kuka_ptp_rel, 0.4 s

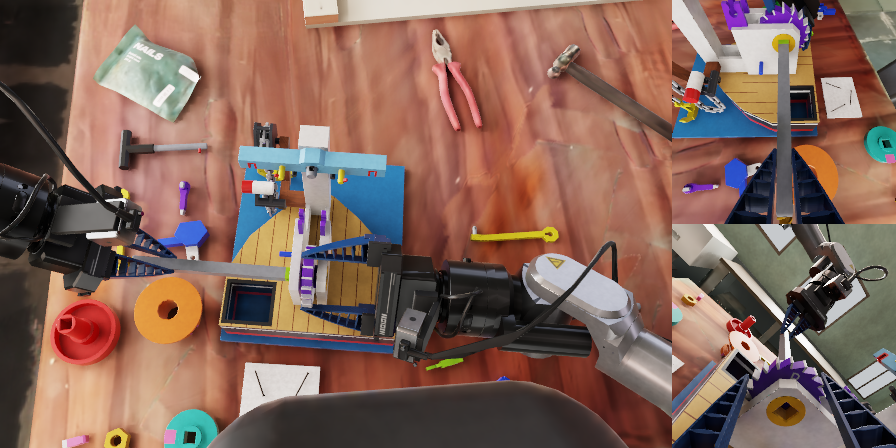R joints -21 -54 46 -102 21 -40 -79, 311 9 142, 15 99 0, 64 -10 77, 71. L joints -51 77 -48 -90 -50 -72 -4, 348 188 143, -11 -70 -70, -99 16 0, 14. Camera 134 -7 775, 37 -3 -93, -7 -100 0

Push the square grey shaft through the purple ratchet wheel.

R: GRIP(56.8)
L: PTP_REL {A1 -0.33, A2 -0.34, A3 -0.27, A4 -1.28, A5 -0.51, A6 1.06, A7 -1.34}
L: GRIP(0.0)
